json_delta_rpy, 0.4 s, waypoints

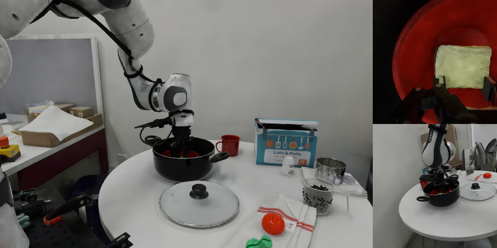R 630 166 40, -1 -2 -100, 98 18 -1, 47. Camera 13 -484 440, 68 69 -26, 71 -70 0

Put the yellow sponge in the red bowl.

{"arm": {"position": {"x": 4.1, "y": 1.4, "z": -15.4}, "rotation": {"roll": 1.0, "pitch": -0.9, "yaw": 0.2}, "grip": 0.09}}
